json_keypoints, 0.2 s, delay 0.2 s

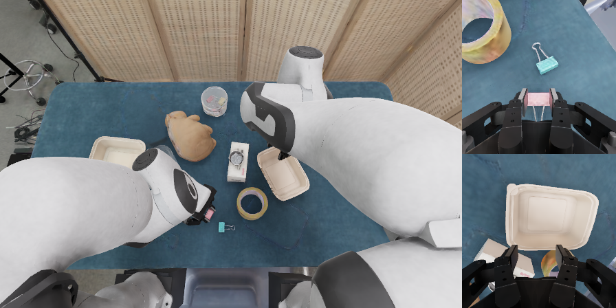R 445 -134 145, -25 2 -97, -81 -55 20, 49. L 253 70 40, -21 -38 -90, -90 43 3, 28. Camera 139 -8 856, 37 2 -93, 5 -100 0
{"right": {"points": [475.7, -136.2, 260.9, 473.4, -114.8, 137.9, 417.1, -152.8, 151.9]}, "left": {"points": [279.2, 115.5, 147.7, 231.6, 80.6, 40.5, 275.2, 59.8, 38.8]}}

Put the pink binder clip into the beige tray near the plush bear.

{"right": {"points": [428.6, -118.5, 270.5, 432.4, -92.4, 148.4, 377.5, -133.9, 157.5]}, "left": {"points": [290.5, 131.8, 216.3, 252.8, 95.4, 107.9, 270.1, 85.0, 107.2]}}
